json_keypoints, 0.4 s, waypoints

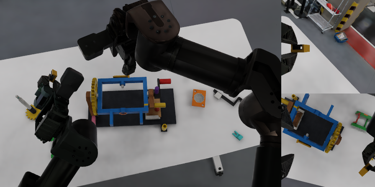R 560 -39 323, 9 17 -98, 94 32 14, 52. L 573 190 248, 76 14 -63, -37 -71 -60, 17. Camera 149 -28 1099, 36 -7 -93, -18 -98 0
{"right": {"points": [548.8, -59.4, 440.3, 526.0, -50.2, 317.4, 593.3, -27.2, 327.7]}, "left": {"points": [481.5, 173.5, 323.8, 566.3, 177.4, 237.0, 579.8, 203.3, 259.1]}}

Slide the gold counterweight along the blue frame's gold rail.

{"right": {"points": [557.4, -21.9, 439.7, 535.5, -7.0, 317.3, 605.7, 6.0, 327.5]}, "left": {"points": [466.3, 145.1, 323.0, 568.3, 156.4, 259.9, 572.9, 173.0, 274.2]}}
